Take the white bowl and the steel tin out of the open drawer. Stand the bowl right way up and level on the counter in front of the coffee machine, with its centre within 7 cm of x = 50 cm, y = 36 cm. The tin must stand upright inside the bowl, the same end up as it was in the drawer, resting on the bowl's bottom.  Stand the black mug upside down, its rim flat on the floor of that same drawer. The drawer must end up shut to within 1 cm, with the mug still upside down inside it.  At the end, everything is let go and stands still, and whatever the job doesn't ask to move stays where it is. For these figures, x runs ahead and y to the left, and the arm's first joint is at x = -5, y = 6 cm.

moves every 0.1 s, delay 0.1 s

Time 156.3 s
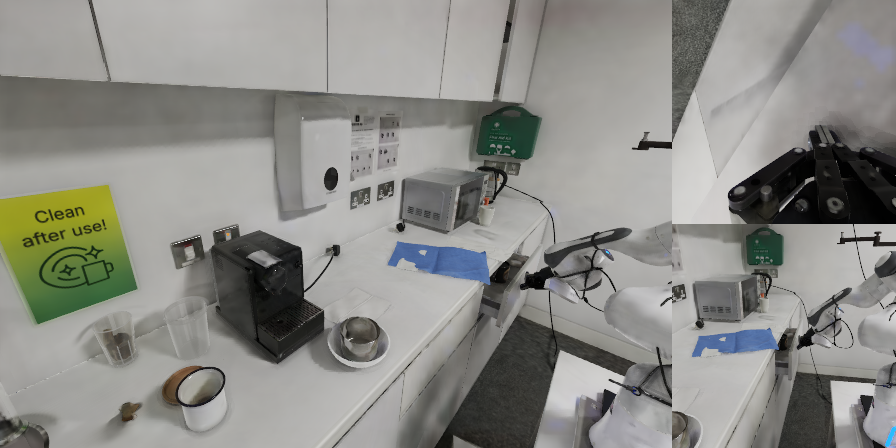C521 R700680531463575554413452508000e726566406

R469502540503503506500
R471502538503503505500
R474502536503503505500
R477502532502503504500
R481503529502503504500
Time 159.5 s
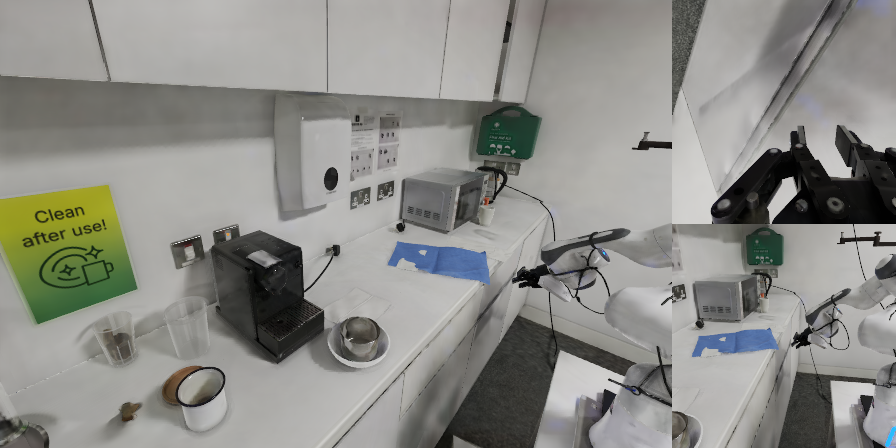C521 R699677532462572558416447510041e728568404

R509485481501498500540
R508486484501498500537
R507488486501498500527
R507489488501497500518
R506489489501497500509
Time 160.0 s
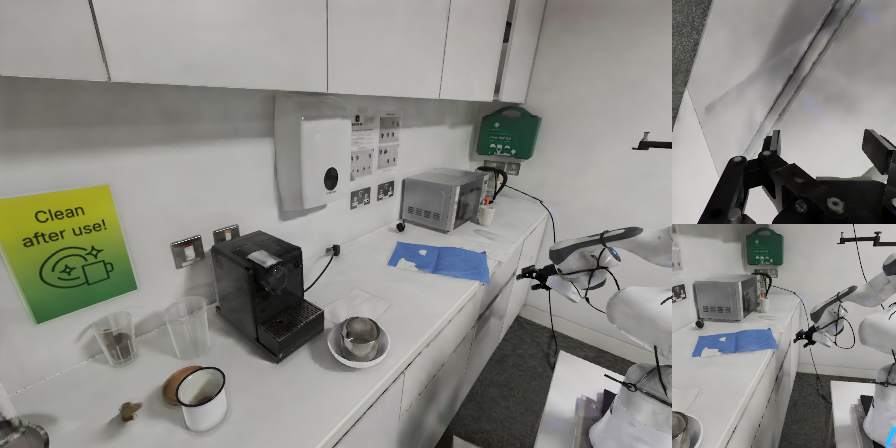C521 R702674527462571559416447510087e730565399

R507489490
R507489490
R505490492
R504492494
R502493496
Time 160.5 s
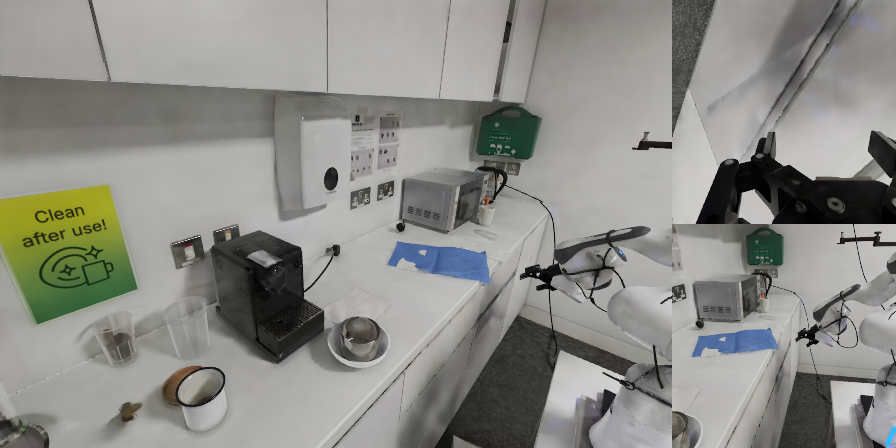C521 R703672524462571559416447510087e731563396

R502494497
R502494498
R503493498
R503494498
R502496499
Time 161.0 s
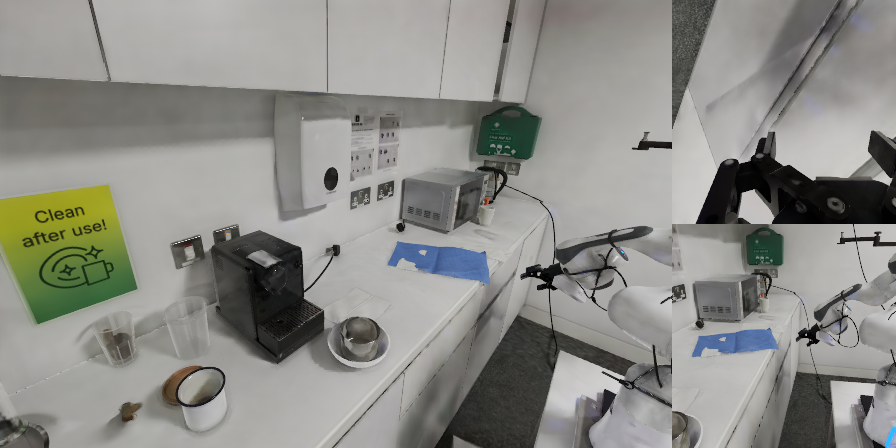C521 R703671524461571558415447507087e732563395

hold
hold
R498501502
R498501502
R499501502
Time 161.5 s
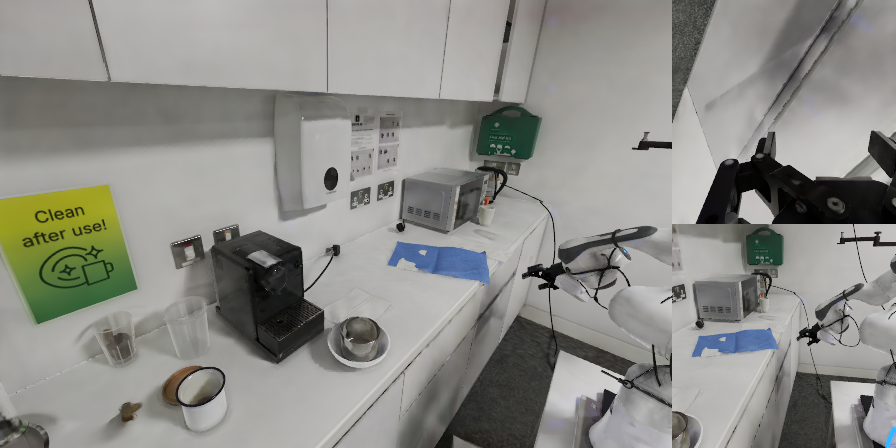C521 R704670523460571558415447507087e732563394

R499501502
R500501502
R500501502
R500501502
R500501502
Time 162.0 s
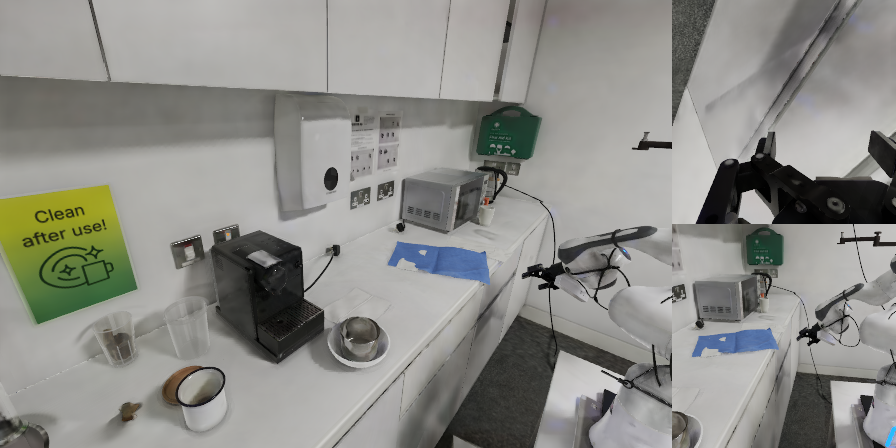C521 R703670523460571558416447507087e732563394

R500501502
R500501502
R500500502
R501500502
R501500502
R501500502
R501500502
R501500502
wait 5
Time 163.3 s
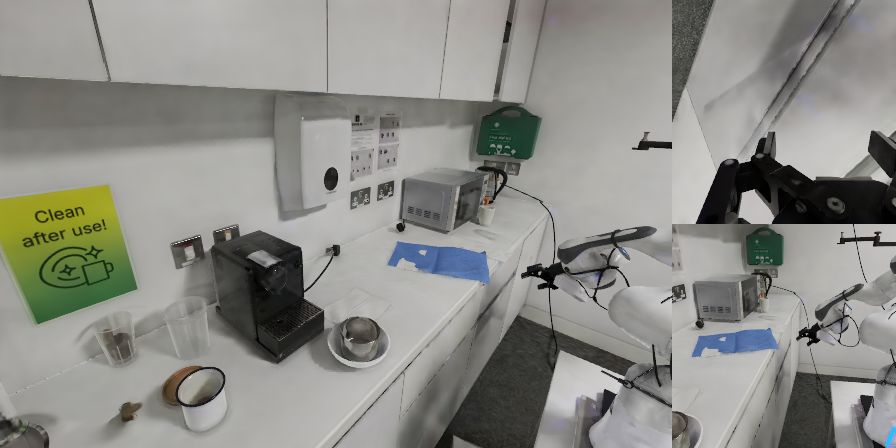C521 R703670524460571558416447507087e732563394

hold
hold
hold
hold
hold
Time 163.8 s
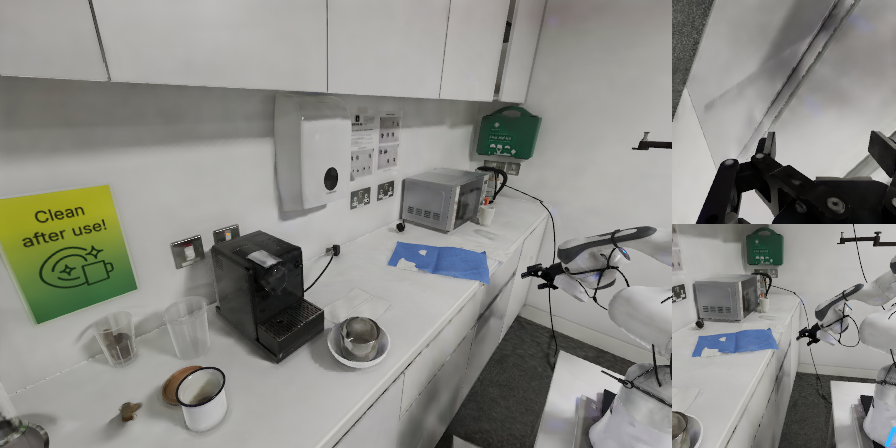C521 R703670524460571558416447507087e732563394

hold
hold
hold
hold
hold
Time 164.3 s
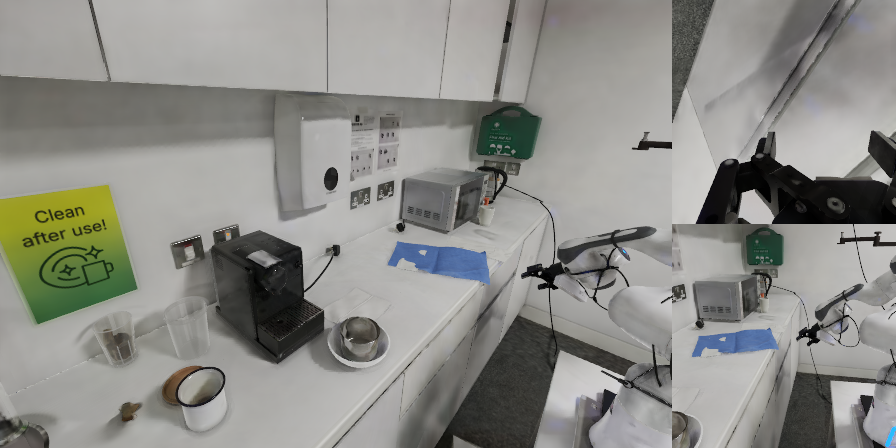C521 R703671524460571558416447507087e732563394

done
